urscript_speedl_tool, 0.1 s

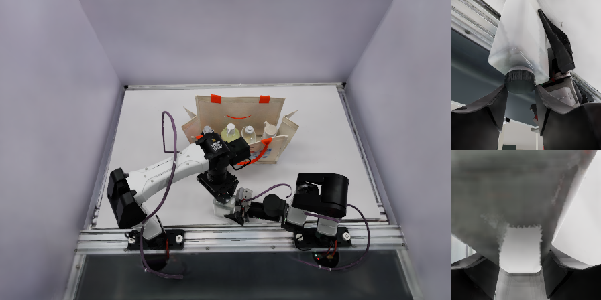R 8 922 269, -95 22 20, 21 1 98, 46. L -4 773 270, -1 100 -5, 72 4 69, 34. Camera 963, 0 87 50, 100 0 0

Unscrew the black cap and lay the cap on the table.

speedl(in_tool([0.000, 0.000, 0.000, 0.00, 0.00, 0.00]), a=5) # right
rq_move(247) # right
speedl(in_tool([0.001, 0.000, -0.006, 0.00, 0.01, -0.03]), a=5) # left
rq_move(255) # left
